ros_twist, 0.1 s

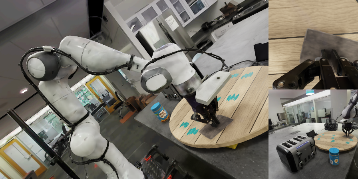R 395 -264 70, 1 5 -100, -100 -1 -1, 15. Camera 112 -680 432, 27 95 -15, 72 -30 -62

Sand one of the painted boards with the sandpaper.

twist: {linear: {x: 0.049, y: 0.002, z: 0.000}, angular: {x: 0.00, y: 0.00, z: 0.00}}
gripper: {position: 0.014}
